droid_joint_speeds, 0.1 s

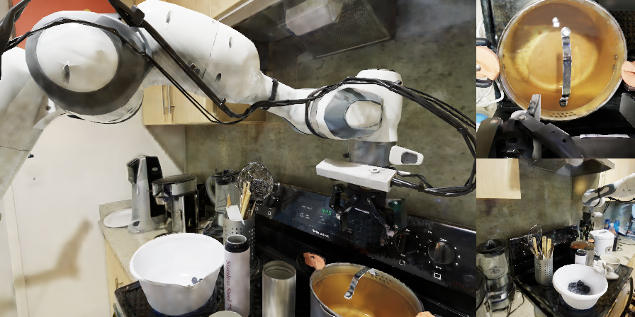R joints -14 31 -8 -77 8 110 -23, 679 -236 267, 3 2 -100, 4 100 2, 79. Camera 141 -452 509, 64 76 -13, 76 -65 -1

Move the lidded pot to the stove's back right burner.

[0.01, -0.03, 0.01, -0.05, -0.05, 0.03, 0.04, 0.00]
